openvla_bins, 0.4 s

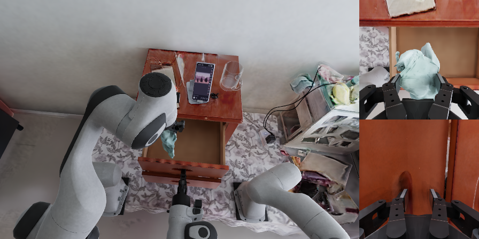R 15 250 897, 7 -67 74, -6 74 67, 35. L -52 39 734, 0 35 94, 99 10 -3, 56. Camera 1133, 2 -48 -88

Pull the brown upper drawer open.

134 133 93 123 127 127 106 128 128 128 128 128 128 53
